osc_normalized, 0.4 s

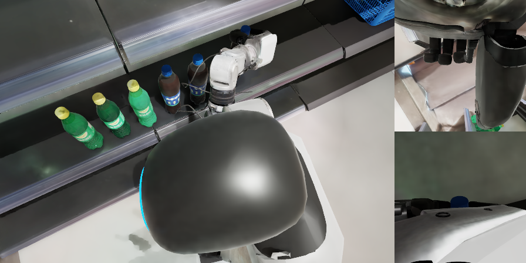R -114 -509 234, 5 -98 -21, -100 -4 -7, 29, tips -44 81 193, -45 124 200, -40 77 130, -64 82 125, -80 90 121. L 310 195 156, 84 -52 -15, 54 81 24, 104, tips 6 43 197, 11 170 209, 21 89 128, 40 92 130, 61 100 128. Camera 114 28 785, -6 -38 -92, -99 14 0

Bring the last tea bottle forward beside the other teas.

[0.163, 0.162, -0.008, 0.019, 0.011, -0.466, 0.81, 0.000, 0.000, 0.000, 0.000, 0.000, 0.000, 0.000, 0.000, 0.000, 0.000, 0.000, 0.000, 0.000, 0.000, 0.000, 0.000, 0.000, 0.000, 0.000, 0.000, 0.000, -1.00, 0.000, 0.000, 0.000, 0.000, 0.000, 0.000, 0.000, 0.000, 0.000, 0.000, 0.000, 0.000, 0.000, 0.000, 0.000]
